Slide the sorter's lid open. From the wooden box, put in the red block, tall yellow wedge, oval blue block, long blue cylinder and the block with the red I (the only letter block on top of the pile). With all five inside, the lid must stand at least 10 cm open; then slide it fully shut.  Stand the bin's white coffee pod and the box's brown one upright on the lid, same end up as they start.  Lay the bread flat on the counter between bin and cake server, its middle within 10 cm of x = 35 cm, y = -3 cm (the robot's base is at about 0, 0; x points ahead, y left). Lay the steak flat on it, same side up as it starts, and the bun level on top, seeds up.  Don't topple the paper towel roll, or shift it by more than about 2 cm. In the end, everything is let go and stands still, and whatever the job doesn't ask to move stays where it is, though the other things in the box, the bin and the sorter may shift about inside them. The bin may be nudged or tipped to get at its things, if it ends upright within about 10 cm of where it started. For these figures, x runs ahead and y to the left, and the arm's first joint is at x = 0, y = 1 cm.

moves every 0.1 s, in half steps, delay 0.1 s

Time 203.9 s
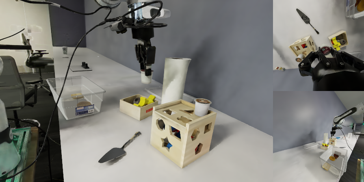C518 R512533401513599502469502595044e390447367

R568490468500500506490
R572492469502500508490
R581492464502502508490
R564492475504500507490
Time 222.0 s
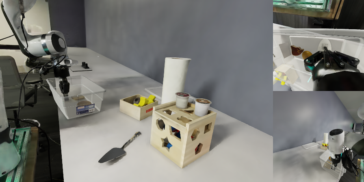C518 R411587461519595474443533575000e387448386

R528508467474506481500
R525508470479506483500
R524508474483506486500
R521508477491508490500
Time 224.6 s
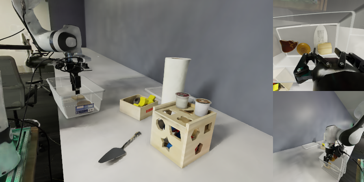C518 R420582473501600497447503585081e388448384

R523496491
R519496488
R517496487
R516494485
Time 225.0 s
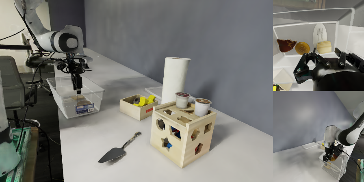C518 R421582474499600499448500585081e389448384

R516494485
R515494485
R511494487
R505492490
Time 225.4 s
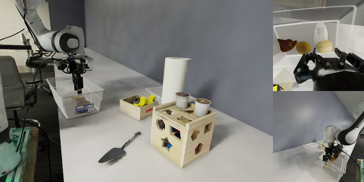C518 R422582474499600499449500586081e389448384

R502492491
R500494494
R498496494
R499498496
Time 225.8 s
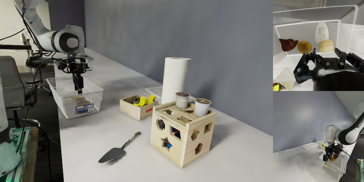C518 R423581473500600499449500586081e388448383

hold
hold
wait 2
R495504504500494500500
R493508504500486500500
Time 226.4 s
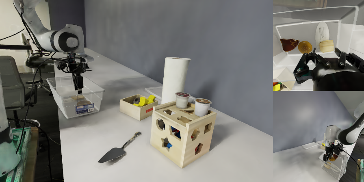C518 R423581472500600500449500586081e387447382

R488512510500476500500
R485518513500468500500
R487524512500474500500
R491530513500482500500
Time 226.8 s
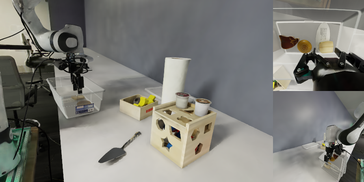C518 R422582472500600499440501580081e388448382

R495530512500488500500
R498532513502492499500
R498532513
R498532513
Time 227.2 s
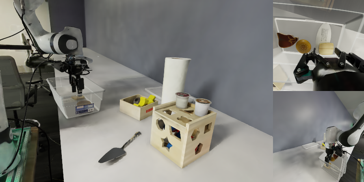C518 R421584472500600498435502576081e389448384

R497530511
R499524513
R499518513
R499514513
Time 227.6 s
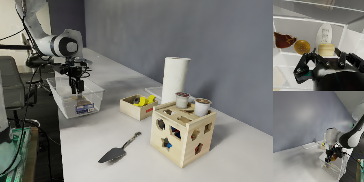C518 R421587472500600498434501575081e390448385

R499510513
R501510512
R501510512
R499510511
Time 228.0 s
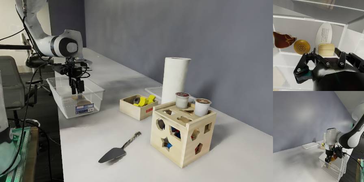C518 R421587472500600499434501575081e391448386

R498508509
R500504506
R499500504
R501498504
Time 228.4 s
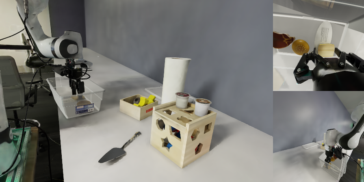C518 R421589473500600499434501575081e392449387

R501496504
R501496504
R501496502
hold
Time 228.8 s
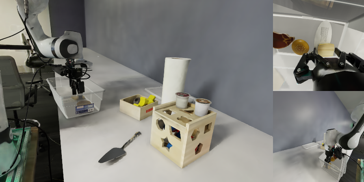C518 R421588474501600500434501575081e392449387

hold
hold
R498500499499500502460
R498500499499500502460
R499500498499500502460
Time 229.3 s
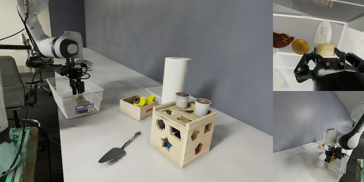C518 R421588474501600500434501575073e392449387

R498500499499500502460
R497500497499500502460
R498500499499500502460
R498500499501500502460
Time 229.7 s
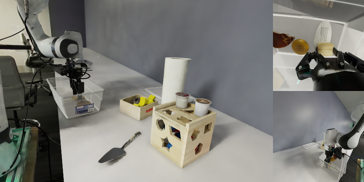C518 R421588474500600500434501575066e392449387

hold
hold
hold
hold
